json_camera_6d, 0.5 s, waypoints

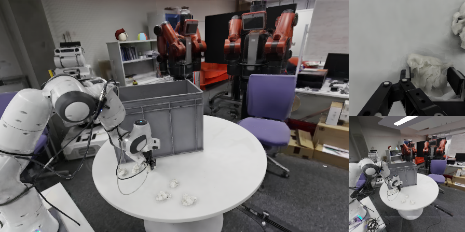R -159 313 1130, 4 83 56, -75 -34 57, 57. Camera 745, -7 -91 -40
{"arm": {"position": [-0.159, 0.313, 1.130], "rotation": [-0.663, 0.438, -0.607, -0.748, -0.343, 0.569], "gripper": 0.057}}

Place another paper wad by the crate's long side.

{"arm": {"position": [-0.156, 0.234, 1.058], "rotation": [-0.697, 0.408, -0.589, -0.716, -0.356, 0.600], "gripper": 0.058}}
